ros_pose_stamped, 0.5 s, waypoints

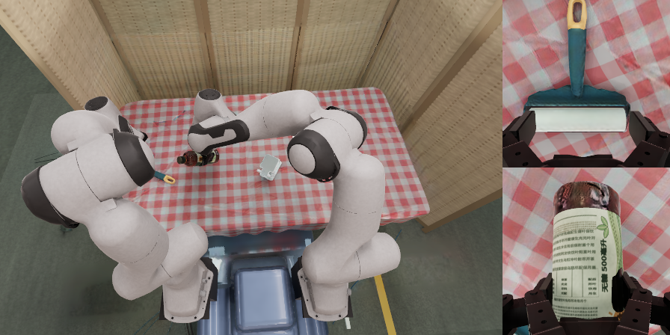R 440 219 132, -14 24 -96, -79 -61 -4, 55. L 430 473 143, -1 0 -100, -92 40 1, 85. Camera -136 11 1120, 47 0 -88, -1 -100 0
right_pose: {position: {x: 0.4405, y: 0.2187, z: 0.1318}, orientation: {x: -0.889, y: 0.437, z: 0.116, w: 0.078}}
right_gripper: {position: 0.0550}
left_pose: {position: {x: 0.4305, y: 0.4733, z: 0.1432}, orientation: {x: 0.550, y: -0.835, z: -0.002, w: 0.002}}
left_gripper: {position: 0.0847}

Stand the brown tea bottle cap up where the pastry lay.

right_pose: {position: {x: 0.4695, y: 0.2779, z: 0.1460}, orientation: {x: -0.830, y: 0.420, z: 0.320, w: 0.178}}
right_gripper: {position: 0.0154}
left_pose: {position: {x: 0.4300, y: 0.4739, z: 0.1428}, orientation: {x: 0.555, y: -0.832, z: -0.001, w: 0.002}}
